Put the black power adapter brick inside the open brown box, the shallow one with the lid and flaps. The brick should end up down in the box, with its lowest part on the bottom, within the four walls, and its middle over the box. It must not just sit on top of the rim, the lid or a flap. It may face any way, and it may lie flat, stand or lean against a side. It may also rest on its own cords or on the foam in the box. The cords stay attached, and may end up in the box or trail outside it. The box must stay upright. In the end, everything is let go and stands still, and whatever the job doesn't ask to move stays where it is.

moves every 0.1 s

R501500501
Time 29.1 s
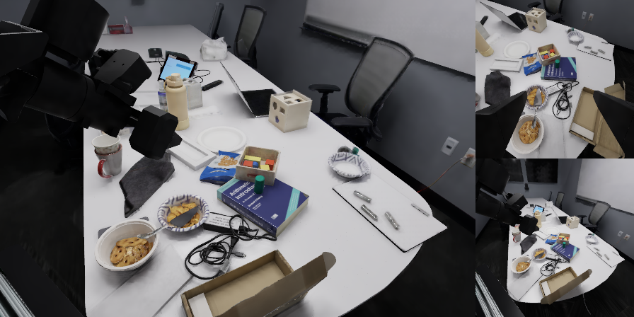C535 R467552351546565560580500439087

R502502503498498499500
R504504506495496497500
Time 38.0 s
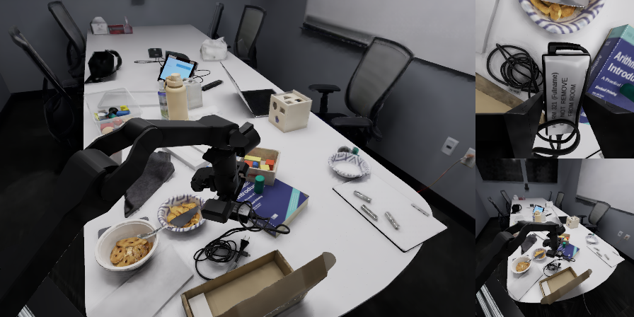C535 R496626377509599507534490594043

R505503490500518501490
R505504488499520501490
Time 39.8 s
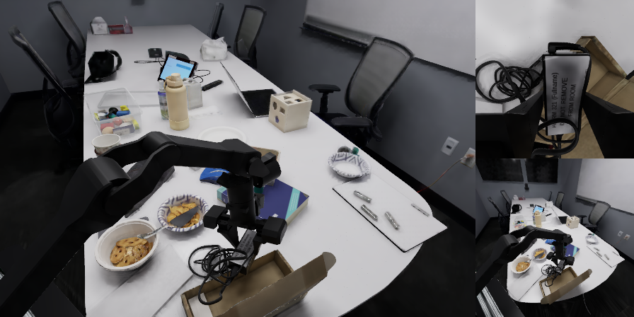C535 R507631350513597481588480457043

R503503485500525496490
R502503486500524496490
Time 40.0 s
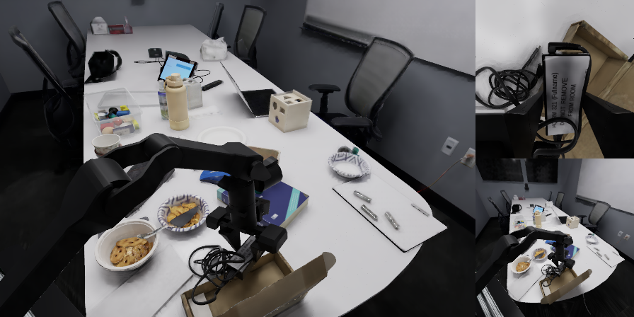C535 R507632347512597478579477442043

R502502487500522496490
R502502488499520496490
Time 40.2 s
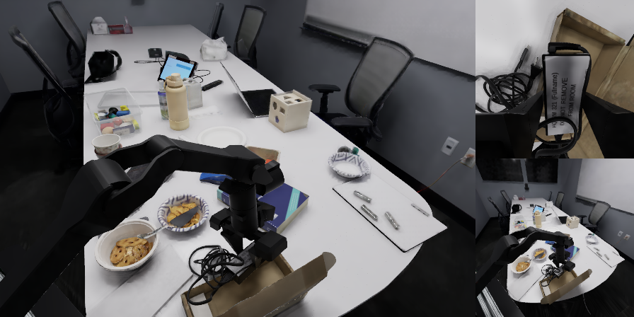C535 R508632344512596476568474431043

R501502489499518496490
R501501491499515497490
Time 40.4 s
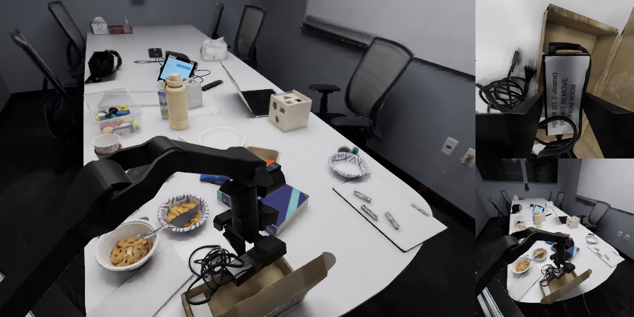C535 R508633342512596474559472424043

R501502491500513497490
R500500494500511498490
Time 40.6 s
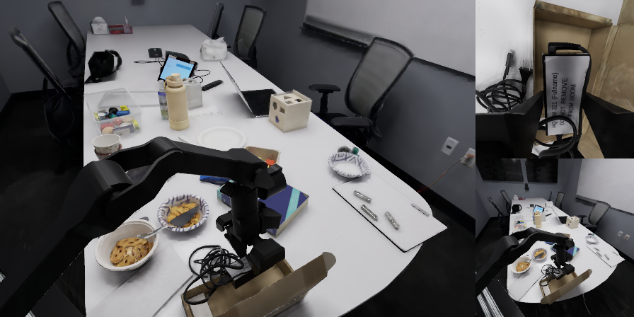C535 R508633341512595472552470420043

R500501496500508498490
R500501498500505499490
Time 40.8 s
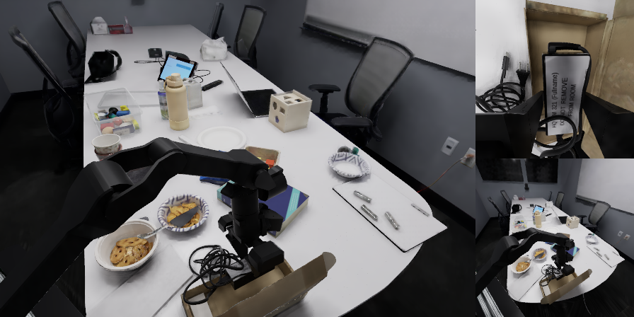C535 R509633340511595472547470417043

R500501498
hold
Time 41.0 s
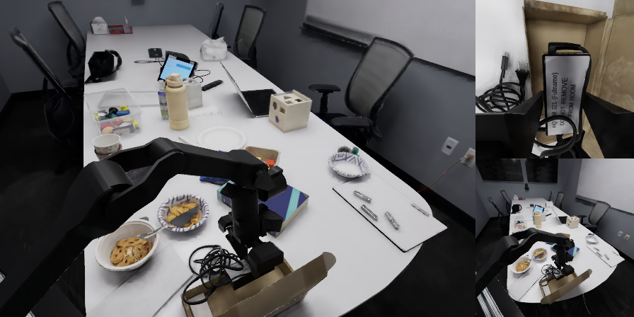C535 R509633340511595472547470417043

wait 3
R501502499
R501504499
R502506497
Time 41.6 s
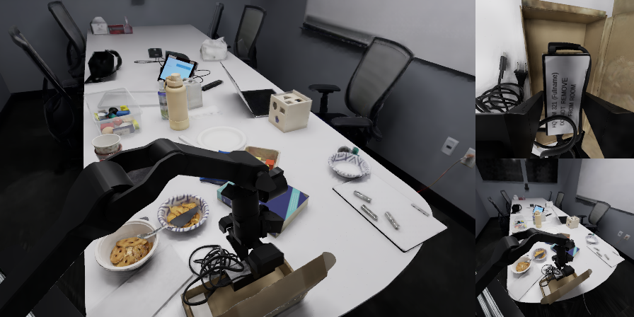C535 R509634339511595471546470417043

R502509496
R503511495
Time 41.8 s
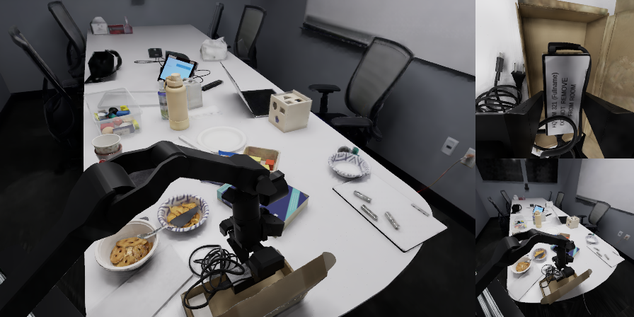C535 R509636338511595472546470416043

R503512495
R503513495
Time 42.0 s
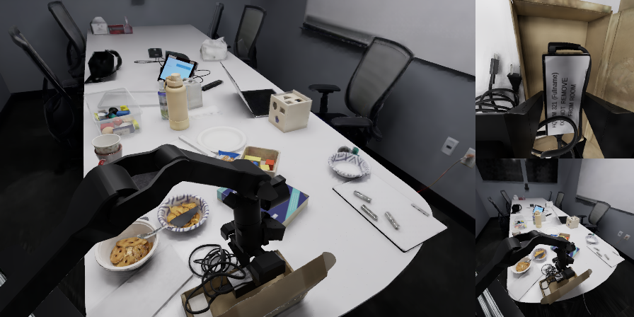C535 R510638337511595472546470416043

R503512495
R502513496
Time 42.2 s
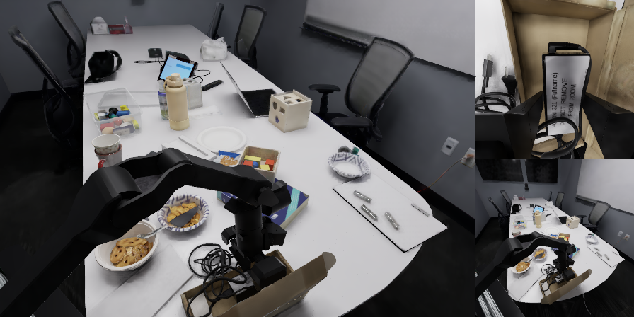C535 R511640336511595472546470416043

R501513497
R501513497
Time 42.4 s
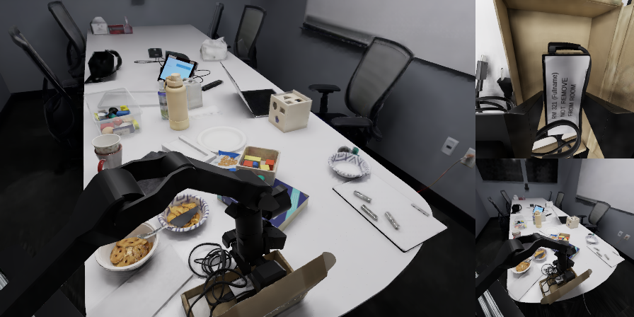C535 R511643336511595472546470416043

R501513496
R501512496
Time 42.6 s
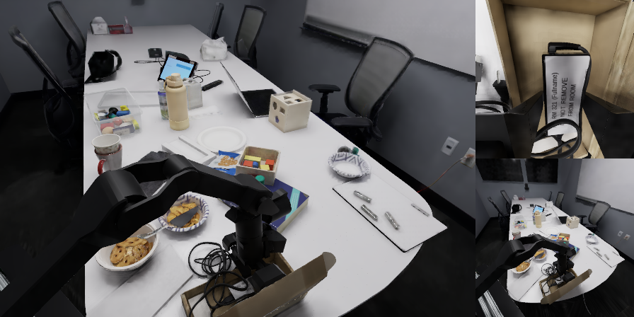C535 R511645335511595472546470416043

R501512496
R501509497
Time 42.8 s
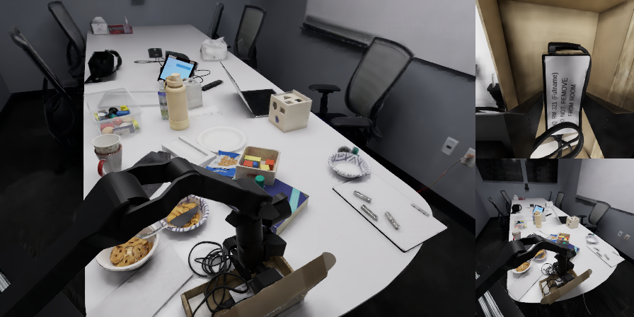C535 R511647334511595472546470416043

R501507498
R500503499499499500519
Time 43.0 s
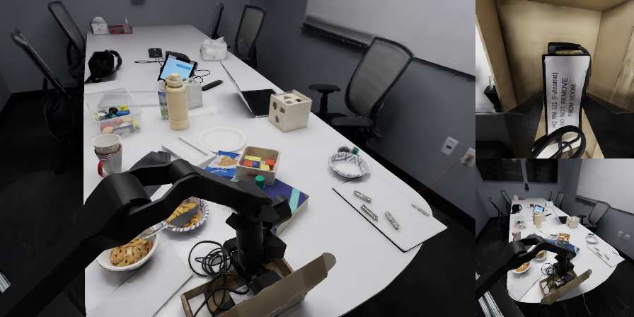C535 R511648334511595472546470417043

R500501499499499500519
R500501500500500500518
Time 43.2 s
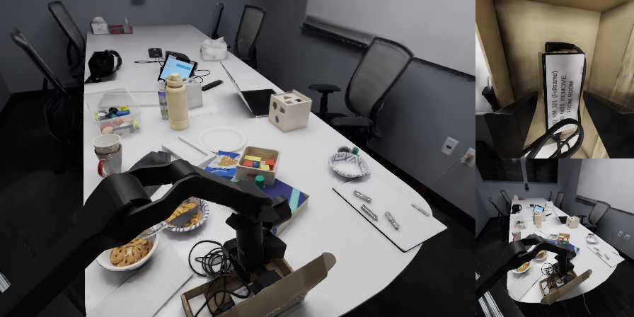C535 R512648334511595471546469417060

hold
hold
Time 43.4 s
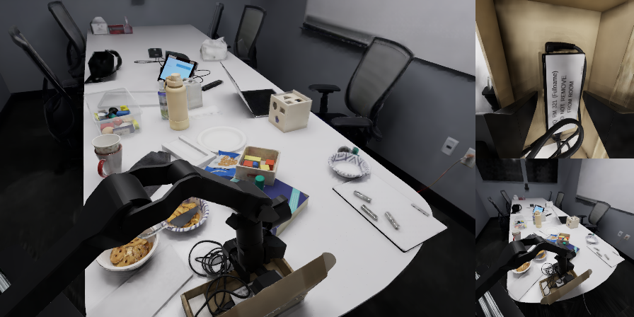C535 R512648334511595471546469417059

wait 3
R499497501
R498493501
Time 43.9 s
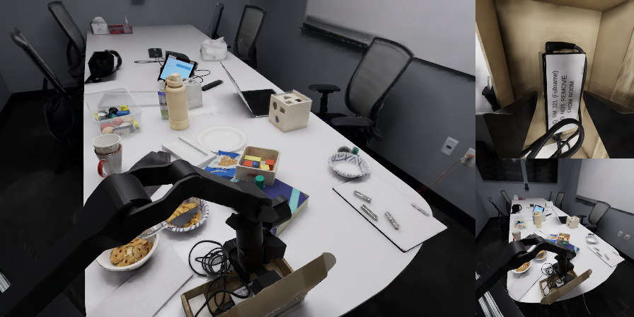C535 R511648334511595471546469417059

R498489503
R499486504
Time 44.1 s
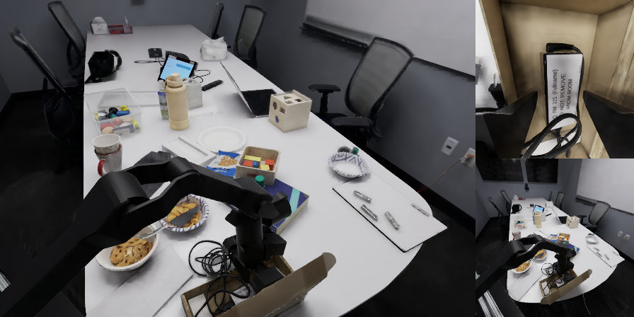C535 R511646335511595471547469417059

R498485504
R498487504
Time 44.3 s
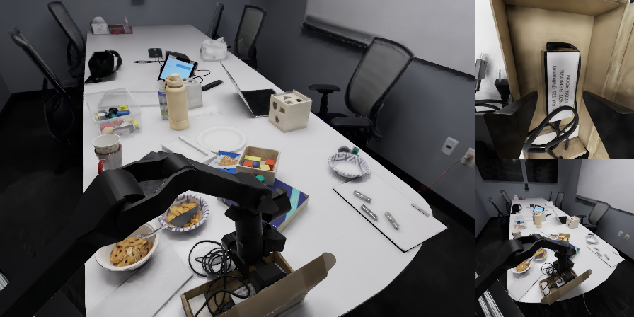C535 R511643335511595471547469417059

R498487504
R498486504
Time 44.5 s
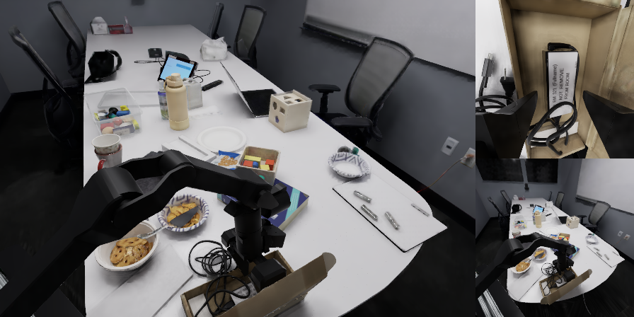C535 R511641336511595471547469417059

R498485504
R498485504
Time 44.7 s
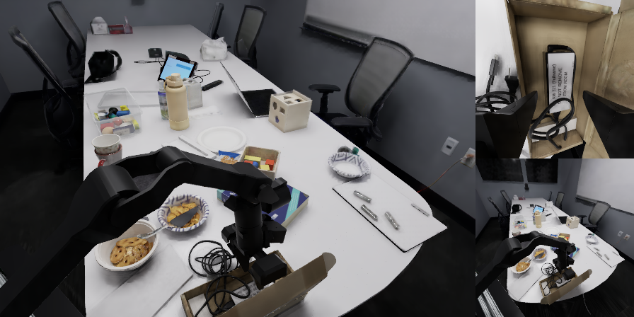C535 R510638337511595471546469417059

R498486504
R499487504
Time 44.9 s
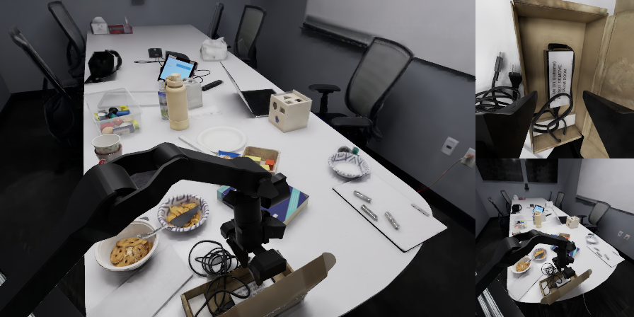C535 R510635338511595471547469417059

R499487504
R498486504
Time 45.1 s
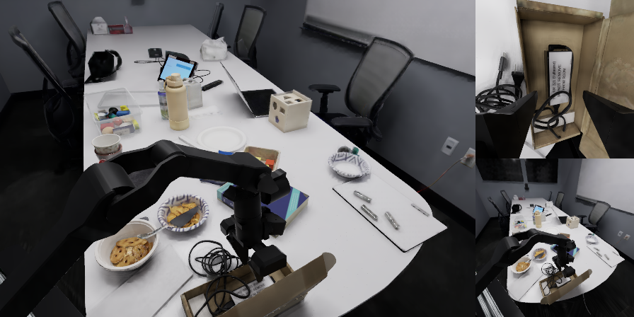C535 R510633338511595471547469417059

R497485504
R498484504
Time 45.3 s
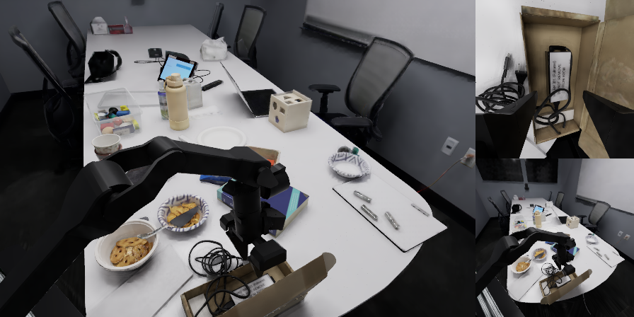C535 R509630339512595471546469417059

R498485503
R499486504
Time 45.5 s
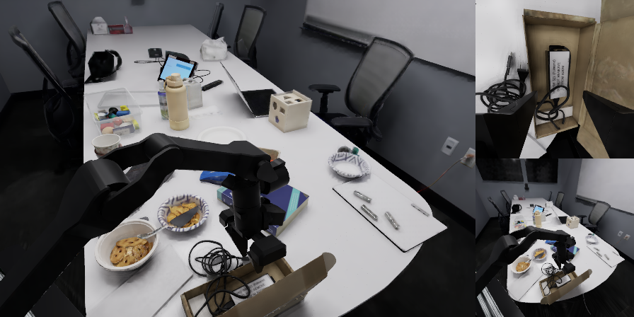C535 R509627340511595471546469417059

R499485504
R498485504
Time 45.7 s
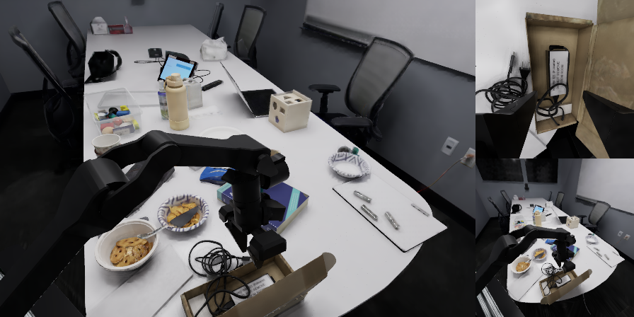C535 R509625341511595471547469417059

R498490503
R499496501
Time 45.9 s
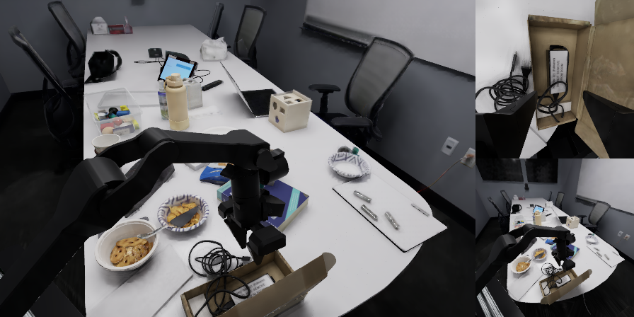C535 R508623341511595471547469417059

hold
hold
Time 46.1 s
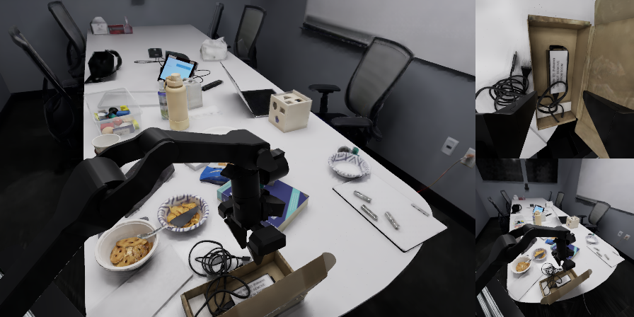C535 R508622341511595471547469417059

hold
hold
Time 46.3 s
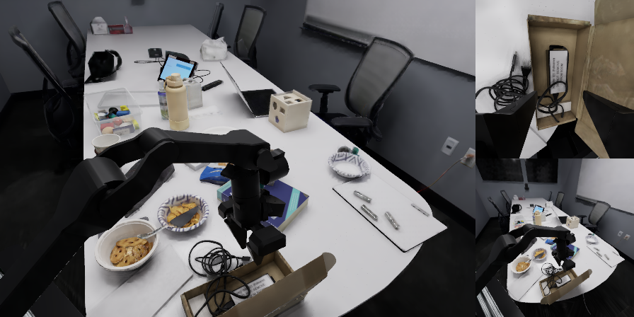C535 R508623341511595471546469417059

hold
hold
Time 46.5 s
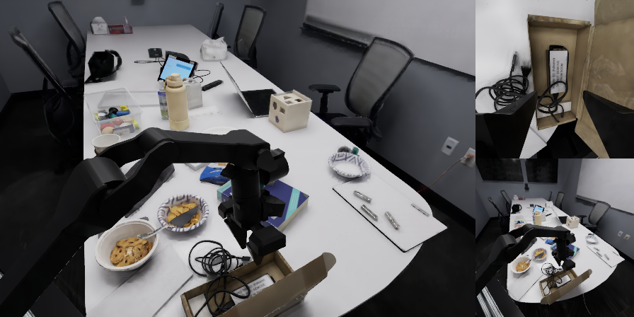C535 R508622341511595471546469417059

hold
hold
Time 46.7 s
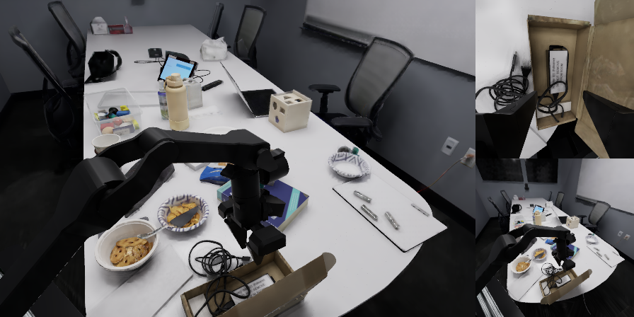C535 R508622341511595471546469417059

hold
hold
